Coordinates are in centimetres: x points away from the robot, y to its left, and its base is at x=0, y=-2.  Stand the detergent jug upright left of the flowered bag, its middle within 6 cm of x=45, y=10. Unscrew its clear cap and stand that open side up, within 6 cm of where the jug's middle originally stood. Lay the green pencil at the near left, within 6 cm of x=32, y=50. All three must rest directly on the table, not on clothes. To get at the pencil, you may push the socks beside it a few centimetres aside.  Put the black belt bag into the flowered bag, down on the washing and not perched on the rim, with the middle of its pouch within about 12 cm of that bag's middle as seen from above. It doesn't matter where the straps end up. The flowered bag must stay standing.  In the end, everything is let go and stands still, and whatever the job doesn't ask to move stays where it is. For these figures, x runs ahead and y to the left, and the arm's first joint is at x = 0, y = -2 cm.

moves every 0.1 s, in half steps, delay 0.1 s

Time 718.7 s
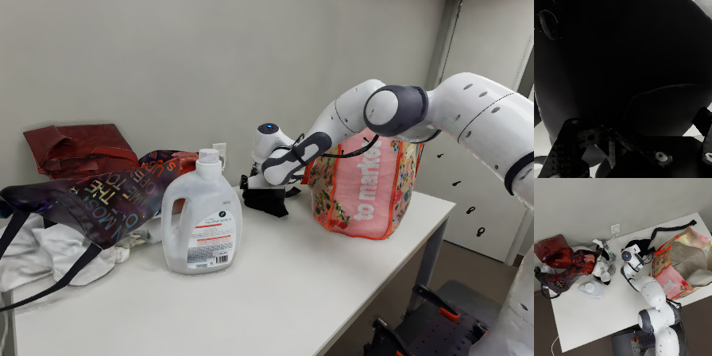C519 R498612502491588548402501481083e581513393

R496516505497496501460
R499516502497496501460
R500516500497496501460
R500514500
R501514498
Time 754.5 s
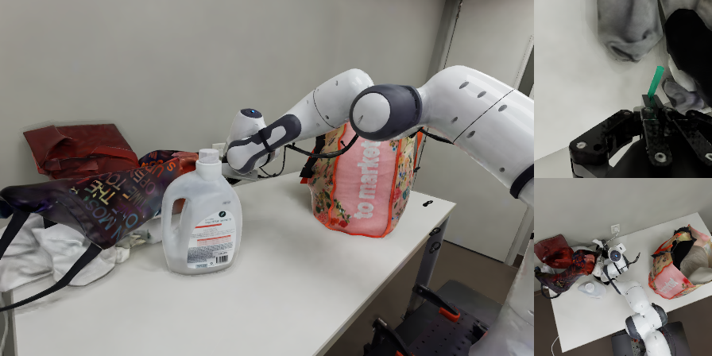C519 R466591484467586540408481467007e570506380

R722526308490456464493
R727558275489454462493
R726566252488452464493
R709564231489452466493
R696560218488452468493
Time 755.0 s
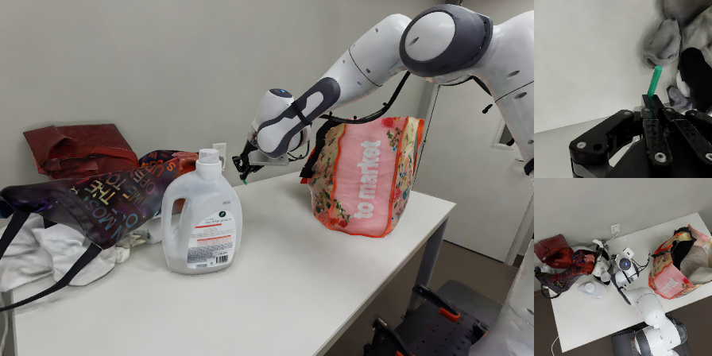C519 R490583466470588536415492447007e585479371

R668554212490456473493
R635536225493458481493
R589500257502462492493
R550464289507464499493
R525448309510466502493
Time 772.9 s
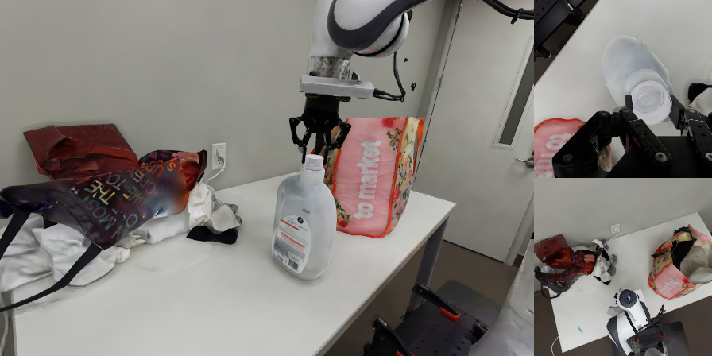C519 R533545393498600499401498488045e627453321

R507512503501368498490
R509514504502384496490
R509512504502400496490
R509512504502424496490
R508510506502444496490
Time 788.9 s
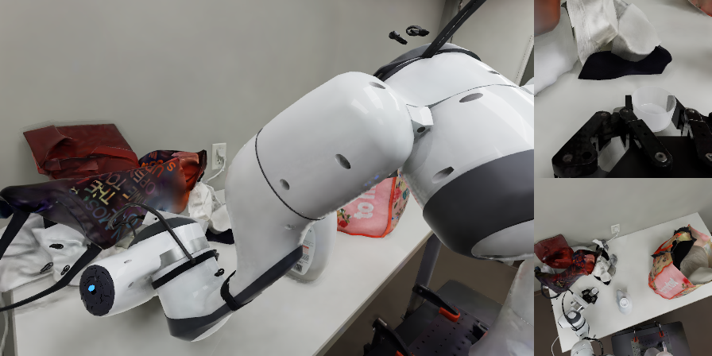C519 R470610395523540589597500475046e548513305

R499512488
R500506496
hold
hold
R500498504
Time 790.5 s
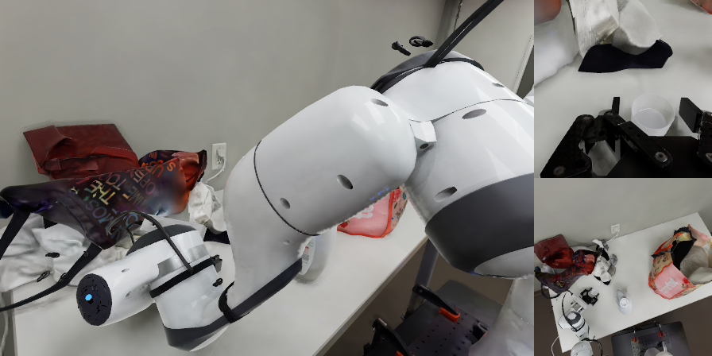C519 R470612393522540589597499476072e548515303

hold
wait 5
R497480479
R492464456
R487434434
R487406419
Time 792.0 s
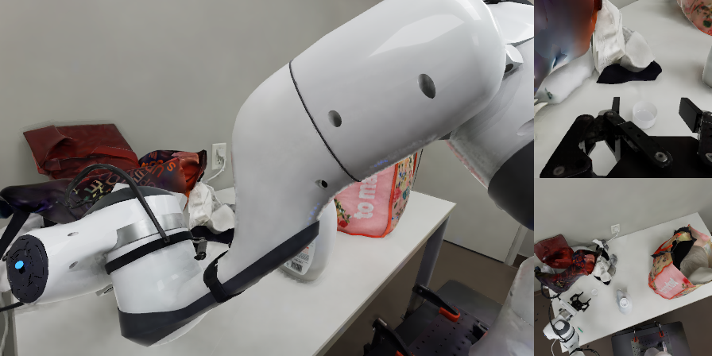C519 R463585378520542589597500478072e554503299

R521434488
R523468493
R524488496504504497500
R523496498504504497500
R521498497505504498500
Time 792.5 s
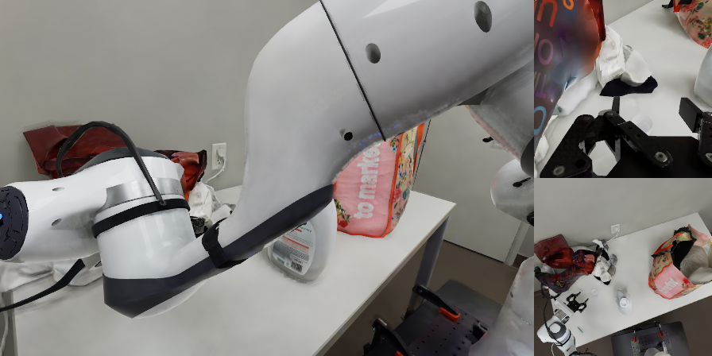C519 R463577377521542588597499477072e557498297

R518496495
R518496495
R514496493
R509498495
hold
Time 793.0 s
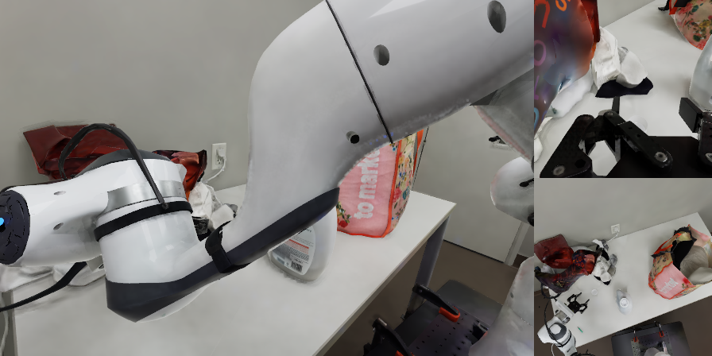C519 R466577376522540589597499476072e558498296

hold
R497502505
R497502505
R496504503
R496504500
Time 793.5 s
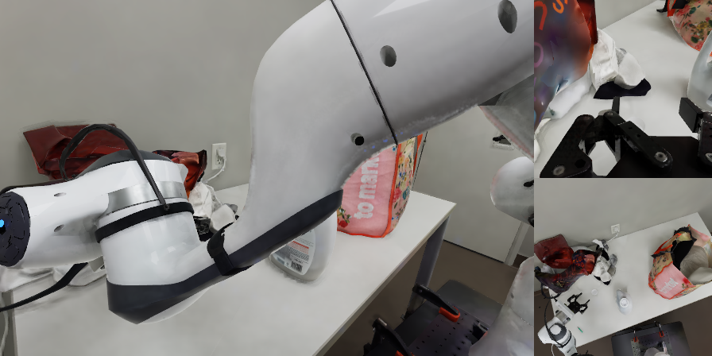C519 R466576376523540589597499476072e558498296

R496504500
R496502500
R494500499
R494500499
R494500499
R494500499
R496500500
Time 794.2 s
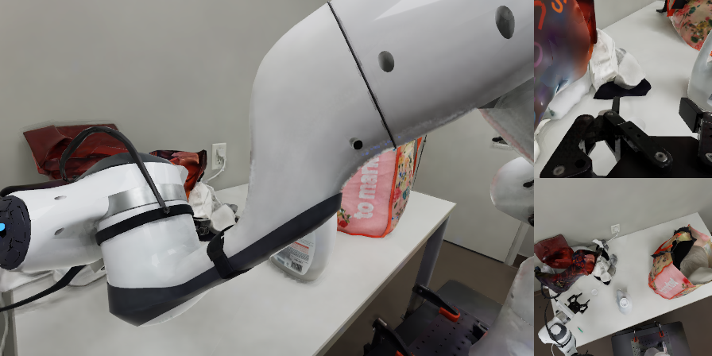C519 R466577376523540589597499476072e558498295

hold
hold
hold
hold
hold
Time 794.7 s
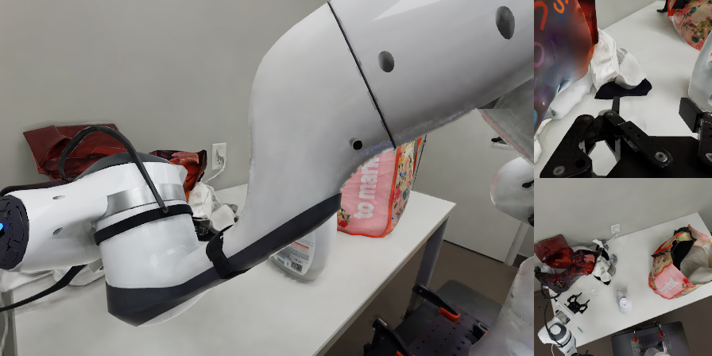C519 R466577376523539589597500476072e558498296

hold
hold
hold
hold
hold
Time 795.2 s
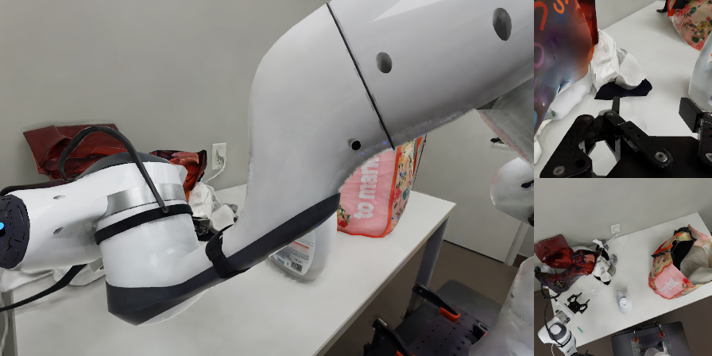C519 R466577377523539589597500476072e558498296

done
